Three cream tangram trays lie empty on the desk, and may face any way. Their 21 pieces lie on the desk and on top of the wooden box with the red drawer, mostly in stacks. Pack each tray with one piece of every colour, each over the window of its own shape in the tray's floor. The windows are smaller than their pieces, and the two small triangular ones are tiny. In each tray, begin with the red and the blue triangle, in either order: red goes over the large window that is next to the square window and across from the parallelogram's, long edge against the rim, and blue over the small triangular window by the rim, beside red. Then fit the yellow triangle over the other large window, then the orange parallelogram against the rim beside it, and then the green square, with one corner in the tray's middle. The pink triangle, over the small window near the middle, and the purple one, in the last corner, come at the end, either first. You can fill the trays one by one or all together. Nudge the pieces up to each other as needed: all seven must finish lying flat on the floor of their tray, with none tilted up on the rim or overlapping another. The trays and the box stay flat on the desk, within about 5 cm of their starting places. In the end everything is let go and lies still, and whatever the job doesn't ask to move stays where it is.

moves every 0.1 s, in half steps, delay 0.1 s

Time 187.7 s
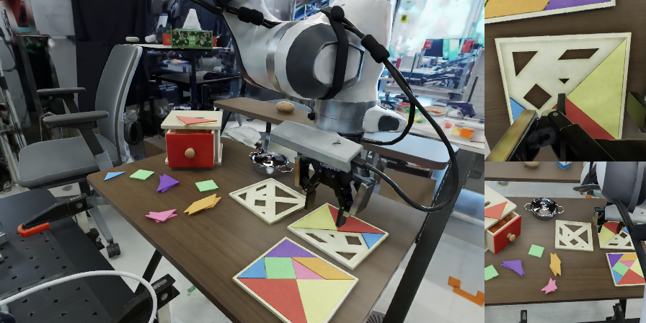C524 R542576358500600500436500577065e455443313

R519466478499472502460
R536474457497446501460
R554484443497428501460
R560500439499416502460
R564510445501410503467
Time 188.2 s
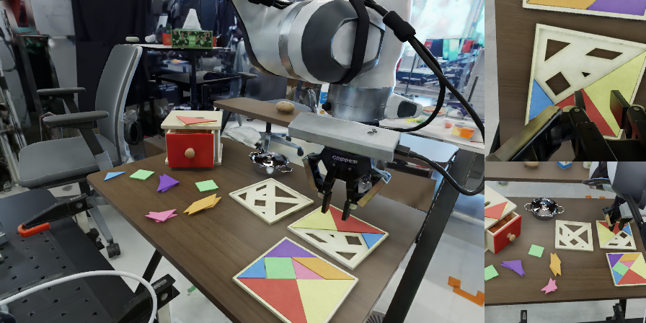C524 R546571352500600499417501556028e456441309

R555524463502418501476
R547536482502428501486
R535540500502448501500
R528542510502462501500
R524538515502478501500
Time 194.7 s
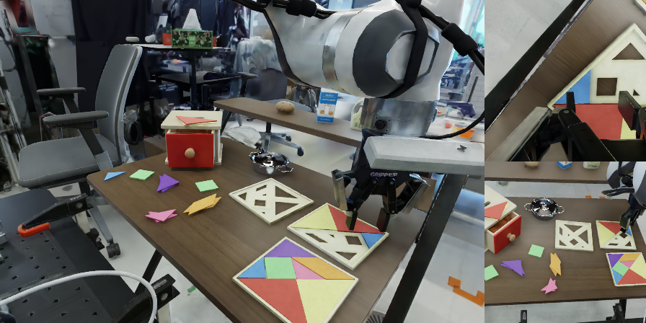C524 R556574347500600499400500506049e464448303

R506500507
R505502504
R504504502
R504506502
R502506501
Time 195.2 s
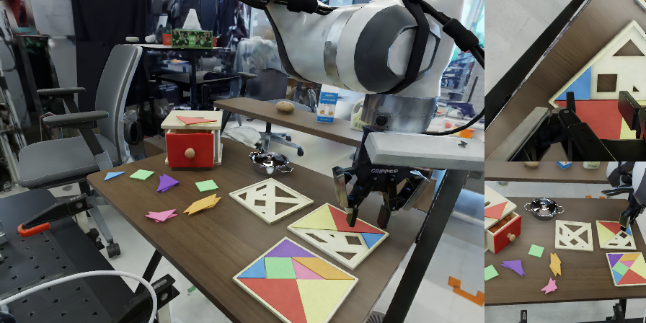C524 R557573348500600499400500506049e464448303

R502506501
R503506499
R502504501
R504502502
R502500501
R503500499
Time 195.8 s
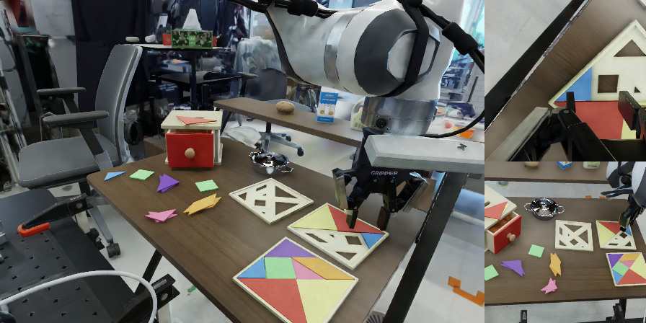C524 R557574348500600499400500506049e464449303

hold
hold
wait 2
R497502497500500500460
R494504493500500500460
R490508489500500500460
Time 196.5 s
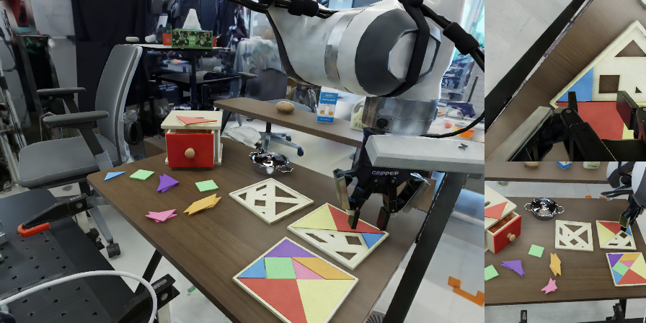C524 R557574348500600499400500506041e464449303

R484510486500500500464
R482510486502500501473
R480510485502500501483
R484506486503500499493
R487504490
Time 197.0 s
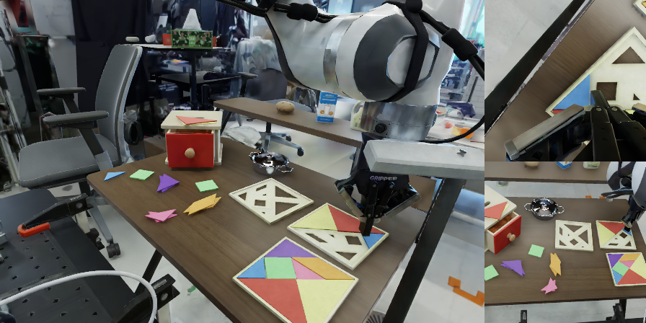C524 R556575346499600498400499506000e464449303

R490506493
R492510494
R492512494
R493514495
R495512496
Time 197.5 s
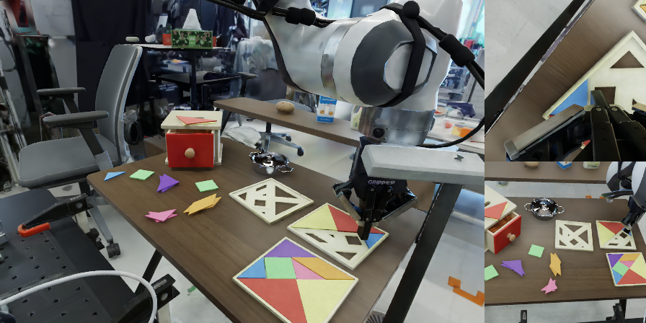C524 R555577346498600498400499506000e464450303

R495510496
R495508498
R496506498
R496504498
R496502498
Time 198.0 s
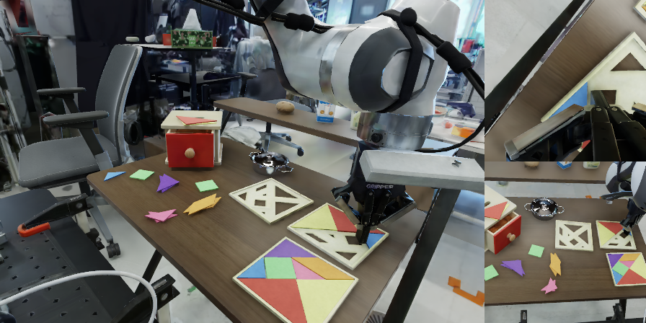C524 R555578346498600498400498506000e464450303

hold
hold
R495500498
R495498498
R495496498
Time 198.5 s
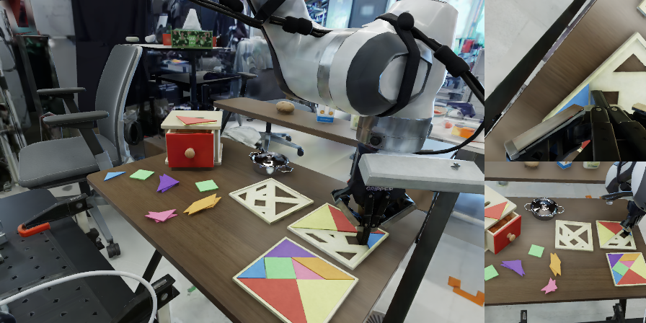C524 R555579345500600499400500506000e464450303

R492496499
R492496499
R492496499
R496496500
R497496503
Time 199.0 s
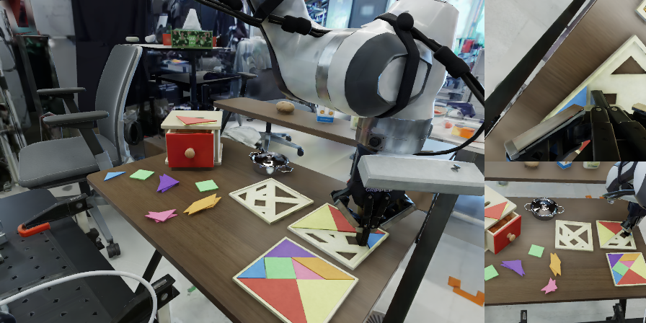C524 R555579345500600499400500506000e464449302

R500496504
R500496504
R501496503
hold
hold
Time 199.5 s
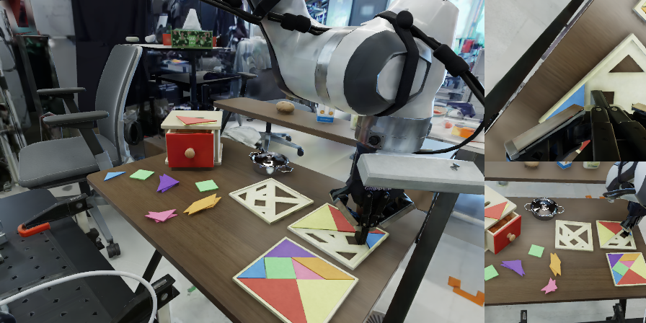C524 R554579345500600500400500506000e464449302

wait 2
R504502500
R506502501
R510502502
R512502503
R514502504
R515502505
R515502505
R515502505
R514504504
R512504503
R512506503
R512506503
R510506502
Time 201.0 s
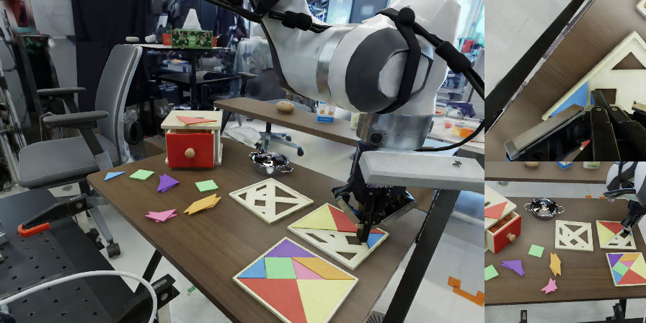C524 R555578346500600500400500506000e464449302

R510508502
R506510501
R504508502
R502506501
hold
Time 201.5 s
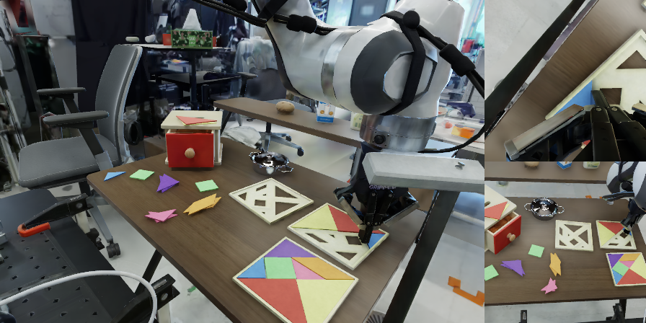C524 R556579346499600500400499506000e465451302

hold
hold
hold
R493500497
R489500495
R487502494
R485502494
R485502494
R485504494
R485504494
R485504494
R487504494
R489504495
R493504497
R495504498
R496504498
R500504500
hold
R502504501
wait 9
R500500500
R500496500
R495496498
R489496495
R484496493
R484498493
R484500493
R484502493
R484504493
R485504494
R485504494
R485504494
R485504494
R485504494
R485504494
R485504494
R485504494
R493496497
R500490500
R500488500
R500486500
R495486498
R489486495
R487488494
R484490493
R484492493
R484496493
R484498493
R484502493
R485502494
R485504494
R485504494
R485504494
R485504494
R485504494
R485504494
R485504494
R485504494
R485504494
R493492497
R500482500
R500474500
R500468500
R496468498
R493468497
R489472495
R484476493
R484474493
R484474493
R484474493
R485474494
R485474494
R487476494
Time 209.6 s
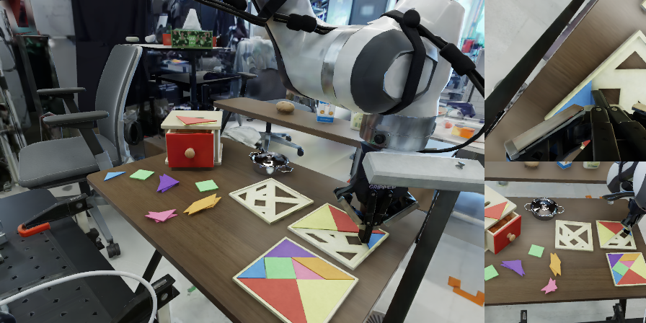C524 R556578346499600500400499506000e465450302

R490480498
R494490499
hold
R500504500
R504508502
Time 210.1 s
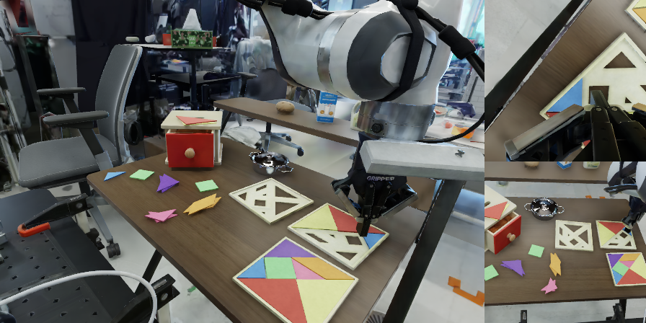C524 R554575345499600500400499506000e463446302

R504506502
R505504502
R505504502
R505504502
R505504502
R505504502
R505504502
R505504502
R505504502
R505504502
R505502502
R505502502
R504500502
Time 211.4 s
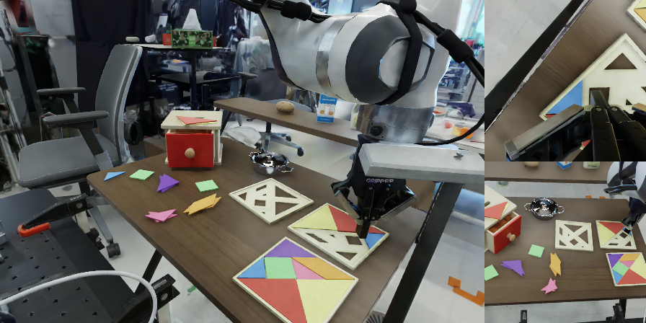C524 R554575345500600500400500506000e463447302

hold
hold
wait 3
R498506499
R496512498
R496514498
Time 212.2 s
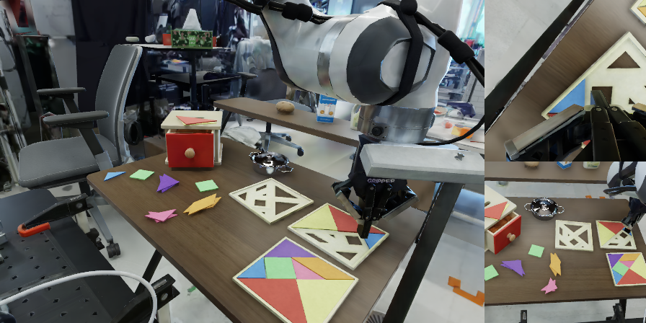C524 R555576345500600500400500506000e464447302

R498516499
R500516500
R502514501
R502512501
R504508502
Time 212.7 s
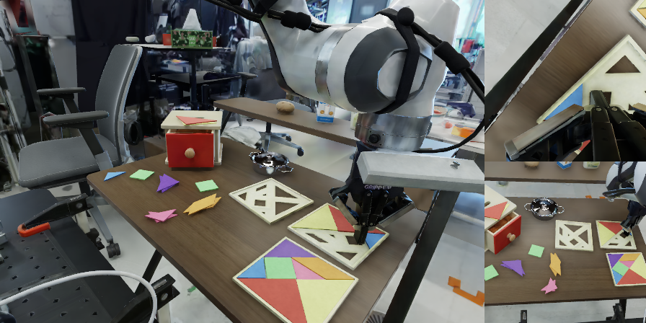C524 R554578345499600499400499506000e464449302

R504504502
R504502502
R504500502
R504500502
hold
hold
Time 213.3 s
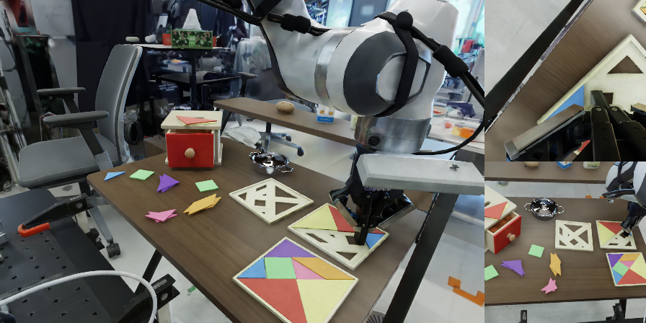C524 R554579345499600499400499506000e464449302

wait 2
R502500501
R505500502
R509500504
R511500505
R511500505
R510500502
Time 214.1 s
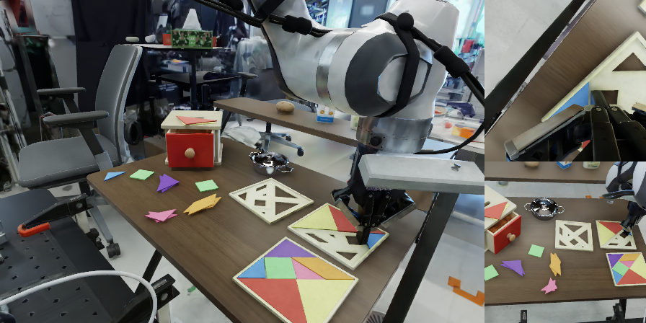C524 R555579346500600500400500506000e464450302

R506500501
R504500500
hold
hold
R497500497
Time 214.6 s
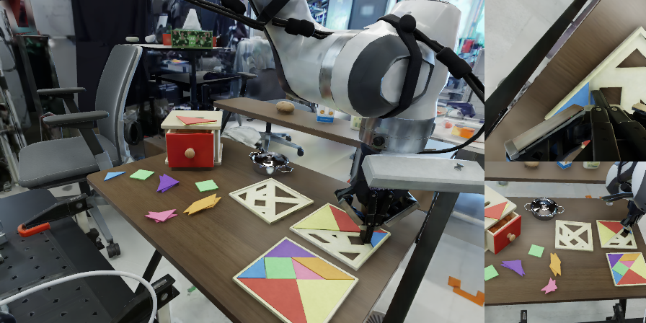C524 R557579347501600500400501506000e465451303

R495500496
R495500496
R496500498
hold
hold
